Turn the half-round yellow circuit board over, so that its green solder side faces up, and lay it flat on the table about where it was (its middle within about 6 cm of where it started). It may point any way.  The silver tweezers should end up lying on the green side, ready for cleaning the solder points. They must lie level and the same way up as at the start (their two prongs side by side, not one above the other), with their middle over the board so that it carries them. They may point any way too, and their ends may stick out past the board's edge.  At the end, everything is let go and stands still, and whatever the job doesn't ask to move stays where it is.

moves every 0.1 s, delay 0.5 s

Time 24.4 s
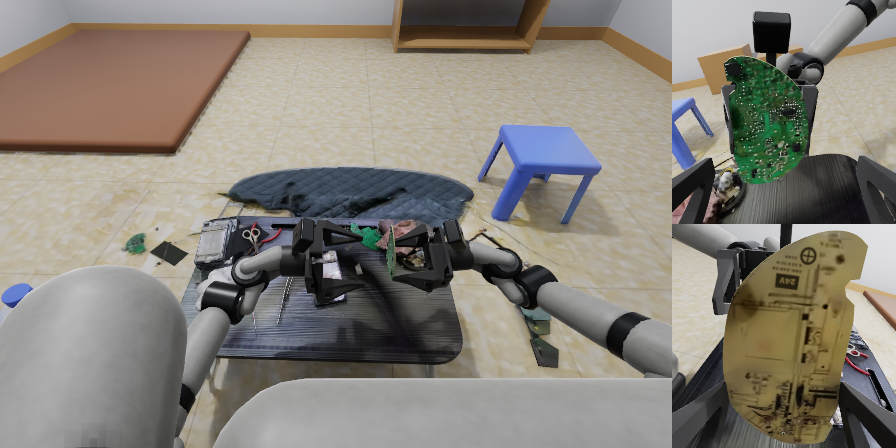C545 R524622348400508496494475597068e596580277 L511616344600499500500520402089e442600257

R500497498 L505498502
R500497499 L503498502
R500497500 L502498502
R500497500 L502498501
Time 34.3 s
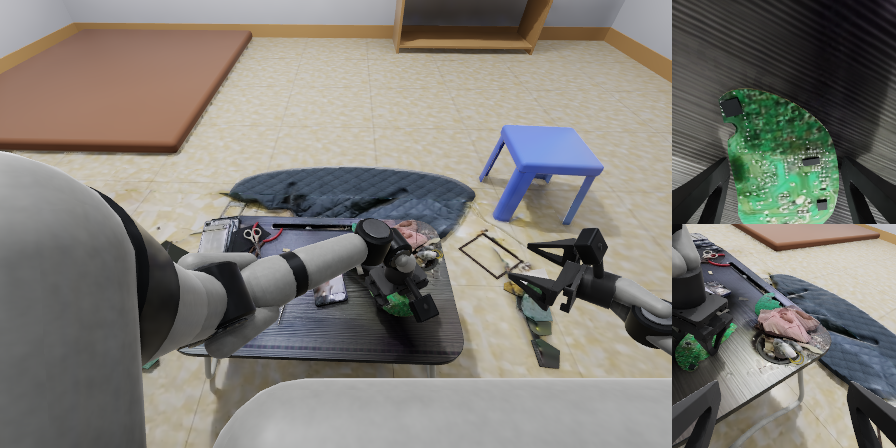C545 R584621349431528567565485574079e620547258 L530662352500600500410500457077e464577299

L496489500
L493478500
L477471500502504501500
L462469502504509502500
L454478502505510503460
L455486501505509503460
L464490498504509501468
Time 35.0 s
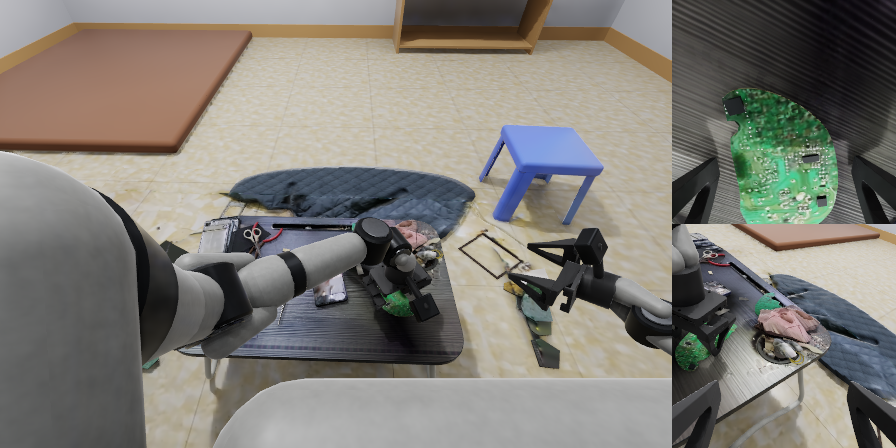C545 R584621349431528567565485574079e620547258 L530660351501600500410501457084e461576298

L465491500504509501489
L463492501504508501500
L464494500504508501500
L462497501504508502500
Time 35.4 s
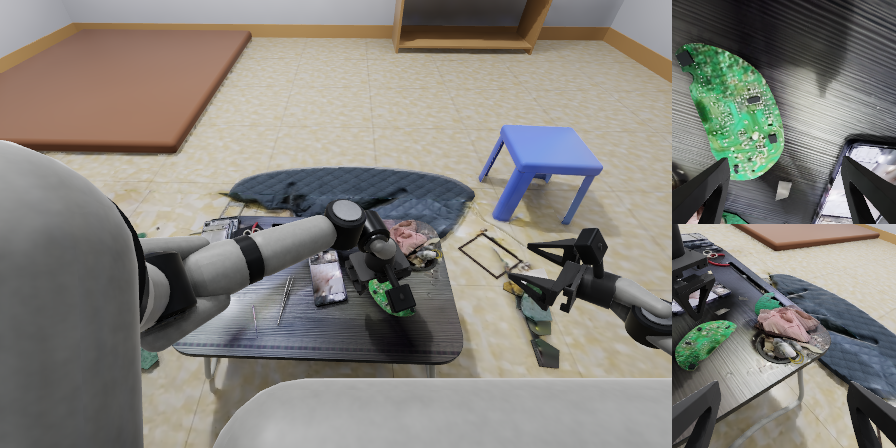C545 R584621349431528567565485574079e620547258 L517649352500600505406502467060e448570297

L462498501504509502500
L464498501504508502500
L464500500504509501500
L463503499505510501500
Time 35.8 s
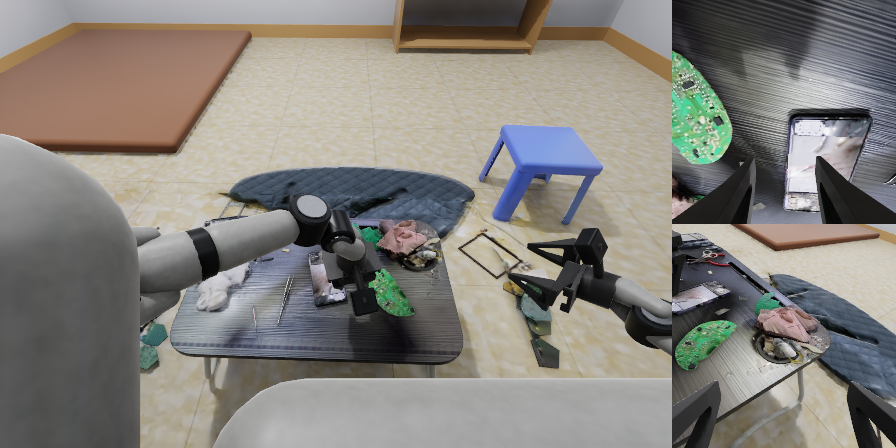C545 R584621349431528567565485574079e620547258 L504646351501599510402503478038e437564294

L464505499504509502500
L468508499504509502500
L474510500504509501500
L477511498503507501500
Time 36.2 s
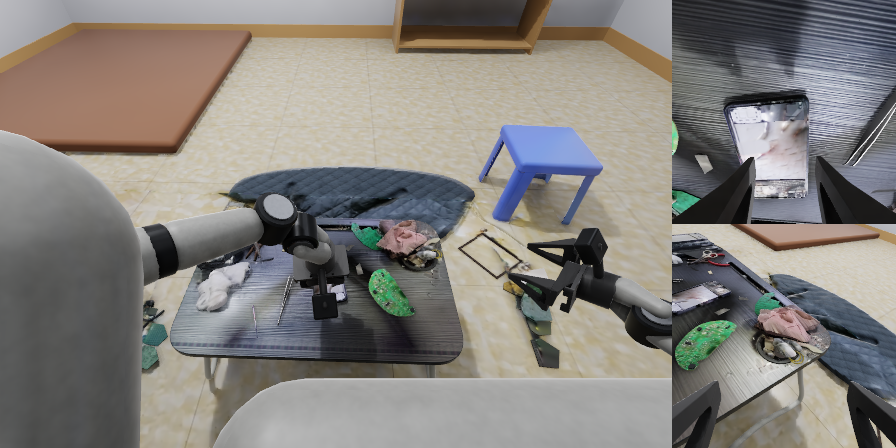C545 R584621349431528567565485574079e620547258 L490646351501599515401503490038e430558291

L480511496502506501500
L487508496500504501500
L491508497
L494509499
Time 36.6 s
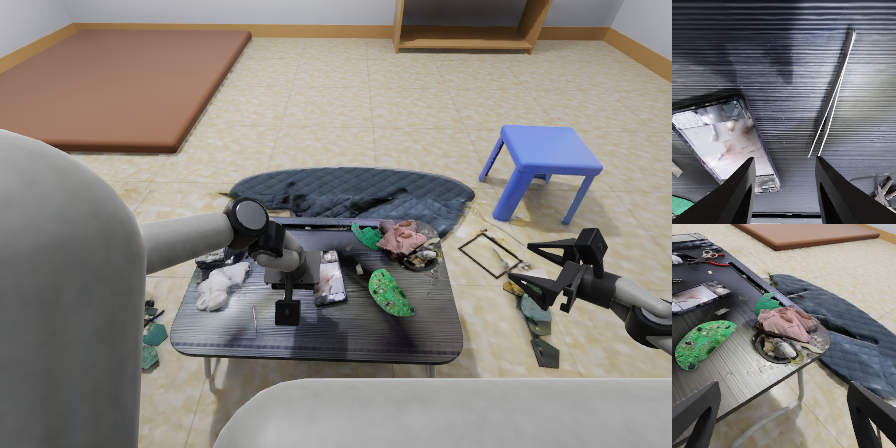C545 R584621349431528567565485574079e620547258 L478648352503597523400502504038e425555287

L495509499500501500500
L497508499
L498507500
L498507500
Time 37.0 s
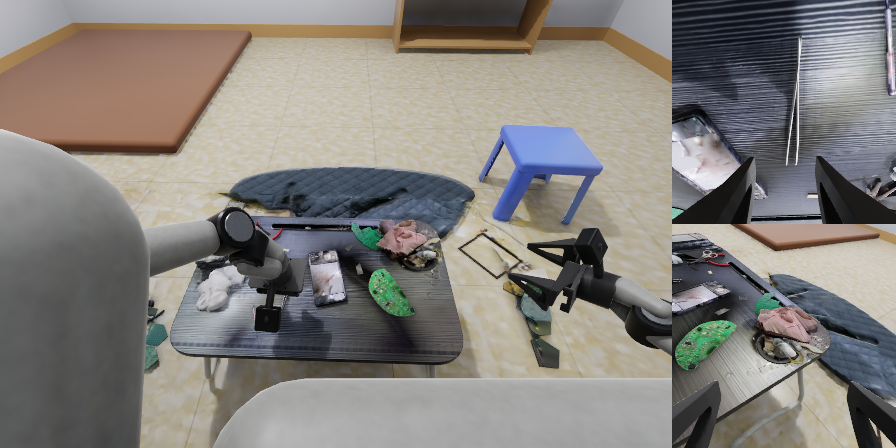C545 R584621349431528567565485574079e620547258 L471651352503597525401501511038e423554285

L498508500501501500500
L499505500
hold
hold
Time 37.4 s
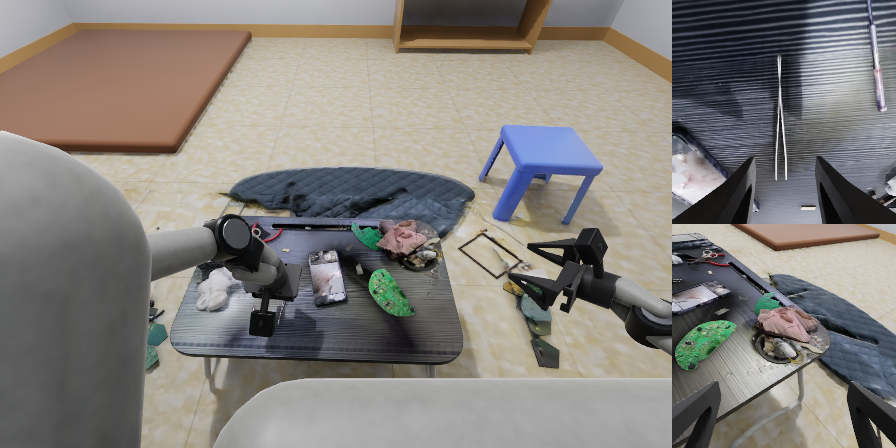C545 R584621349431528567565485574079e620547258 L469655351503597525401500512038e423555285

hold
hold
hold
hold
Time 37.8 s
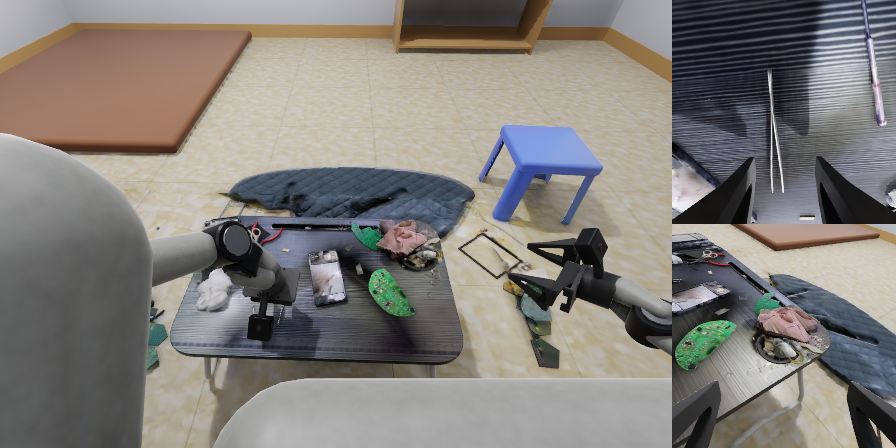C545 R584621349431528567565485574079e620547258 L468657350503597525401500513038e424557285

hold
L502501501
L504503502
L506504503
L506505502500499500500
L503504502
L500504501
L498504501
L499504501
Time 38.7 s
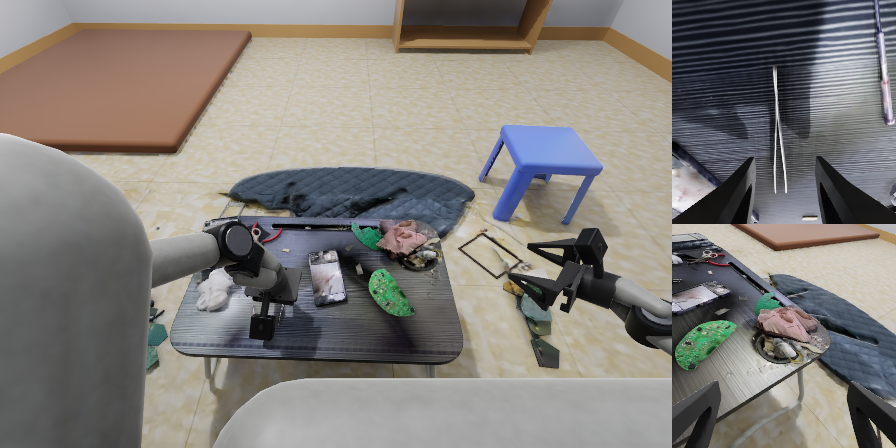C545 R584621349431528567565485574079e620547258 L469658351503597525401500513038e424557285

L499504501
L499504502
L500504501
L500504501
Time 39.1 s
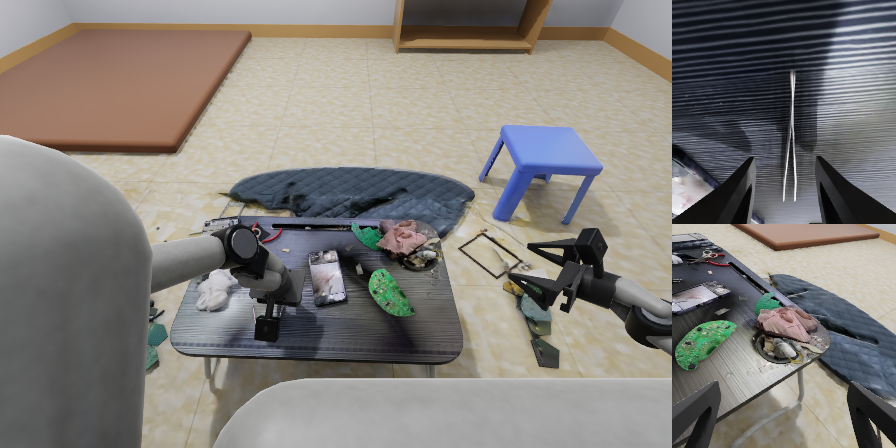C545 R584621349431528567565485574079e620547258 L471660351504597525401501513038e426559286

L500500500
hold
hold
hold
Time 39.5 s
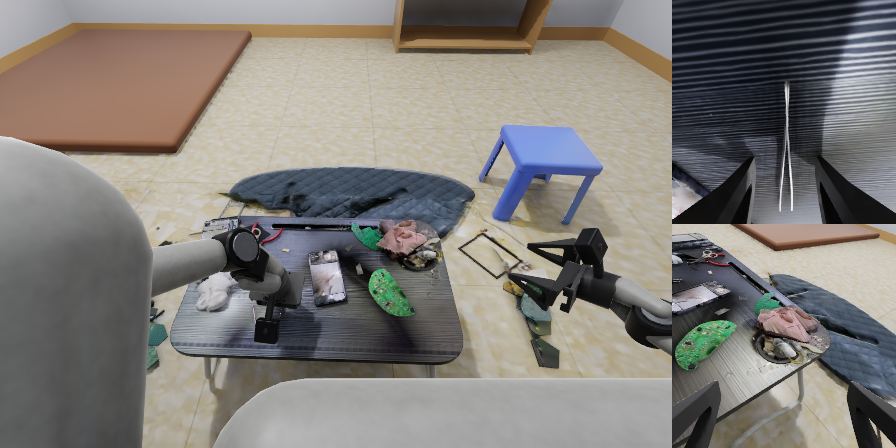C545 R584621349431528567565485574079e620547258 L470661351503597525401500512038e426560286

L501499500
L500498500
L500498500500500500462
L499498500500500500462
L500498500500500500477
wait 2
